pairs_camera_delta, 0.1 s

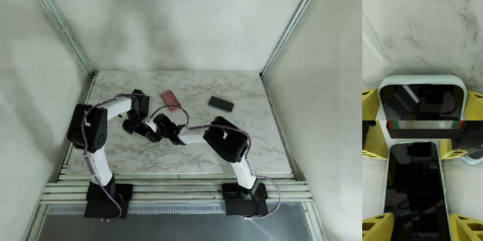R -159 55 913, -66 -2 75, 52 -74 44, 53. L -248 30 948, -11 46 88, 52 -73 45, 76. Camera 851, 1 -50 -87

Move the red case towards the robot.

R: position x=+25 y=-52 z=-16 rotation rx=-2.2 ry=+4.3 rz=+4.1 grip=+6 | L: position x=+0 y=+23 z=+7 rotation rx=-4.5 ry=+0.4 rz=-0.3 grip=-7
